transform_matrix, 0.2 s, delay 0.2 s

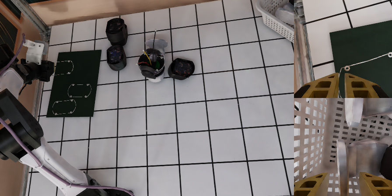R 468 -401 81, 21 10 -97, 82 -56 12, 34. L 440 545 71, 64 -3 -77, -16 -98 -9, 4. Camera -10 -20 877, 36 22 -91, 8 -98 -20
right matrix: 0.531 0.820 0.212 0.468 0.822 -0.559 0.104 -0.401 0.204 0.119 -0.972 0.081; gripper: 0.034
left matrix: 0.756 -0.157 0.636 0.440 -0.175 -0.984 -0.034 0.545 0.631 -0.085 -0.771 0.071; gripper: 0.004

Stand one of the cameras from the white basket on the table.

right matrix: 0.526 0.822 0.220 0.469 0.824 -0.556 0.110 -0.401 0.212 0.124 -0.969 0.083; gripper: 0.029
left matrix: 0.751 -0.159 0.641 0.441 -0.177 -0.984 -0.036 0.546 0.636 -0.086 -0.766 0.073; gripper: 0.000
